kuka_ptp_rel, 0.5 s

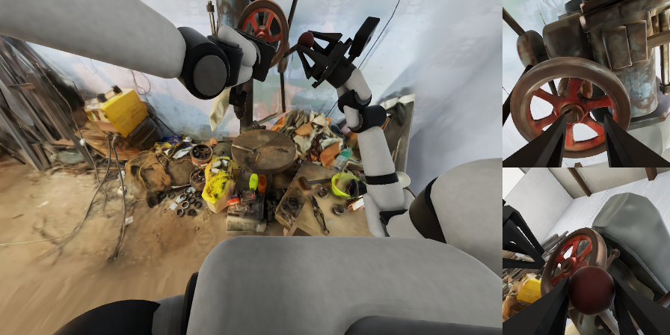R joints -13 24 4 -129 28 -6 -42, 526 -69 720, 32 81 48, 59 -57 57, 38. L joints -132 49 -112 -117 -76 17 -42, 527 64 705, 100 -10 2, 9 95 30, 34. Torso joints 440. Base. Camera 64 61 756, 69 1 -72, 1 -100 0

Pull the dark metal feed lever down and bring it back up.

R: PTP_REL {A1 -11.86, A2 0.08, A3 1.67, A4 4.08, A5 6.41, A6 14.91, A7 2.39}
R: GRIP(30.7)
L: GRIP(34.3)
